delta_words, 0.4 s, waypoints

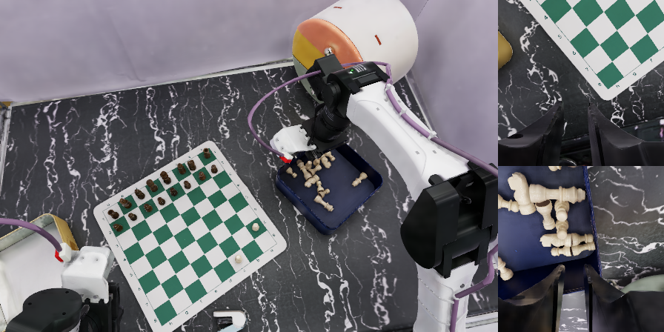R 168 672 344, -18 98 -2, -49 -7 87, 20. L -231 600 -2, 4 82 57, 100 0 -8, 24. Camera 754, 0 92 40, 100 0 0

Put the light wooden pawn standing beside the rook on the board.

R left 3 down 6 near 11 tipnear 3 ccw 1 open 1 L right 0 tipaway 0 open 2
